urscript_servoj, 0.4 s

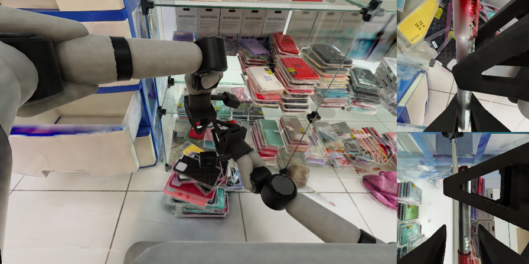R joints 5 43 -40 -132 -73 16 -1, 493 4 318, 85 53 0, 0 0 100, 33. L joints -74 27 -72 -98 23 75 -52, 485 53 314, 0 0 -100, -96 -27 0, 10. Torso joints 12. Base. Camera 67 58 713, 72 -1 -70, 1 -100 2
servoj([0.0946, 0.7592, -0.6978, -2.3115, -1.2741, 0.2790, -0.0234]) # right
rq_move(160) # right
servoj([-1.2961, 0.4662, -1.2500, -1.7110, 0.4024, 1.3019, -0.9121]) # left
rq_move(225) # left
set_torso([0.012])
set_base([0.000, 0.000, 0.0000])

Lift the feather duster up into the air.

servoj([0.1991, 0.9260, -0.6316, -2.4139, -1.1434, 0.3241, -0.0140]) # right
rq_move(176) # right
servoj([-1.3564, 0.5258, -1.2544, -1.7740, 0.4247, 1.2974, -0.9587]) # left
rq_move(255) # left
set_base([0.000, 0.000, 0.0004])
